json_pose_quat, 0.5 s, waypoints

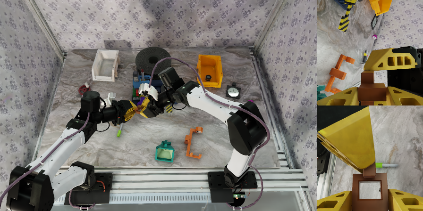R 254 67 179, -15 83 -53, 94 -3 -33, 30. L 251 107 188, 39 -84 -37, 32 -25 91, 21. Camera -161 -6 947, 49 1 -87, -1 -100 -1
{"right": {"position": [0.254, 0.067, 0.179], "rotation": [0.427, -0.681, -0.549, -0.231], "gripper": 0.030}, "left": {"position": [0.251, 0.107, 0.188], "rotation": [0.557, 0.788, 0.253, 0.067], "gripper": 0.021}}

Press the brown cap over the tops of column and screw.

{"right": {"position": [0.256, 0.059, 0.184], "gripper": 0.044}, "left": {"position": [0.252, 0.107, 0.189], "gripper": 0.009}}
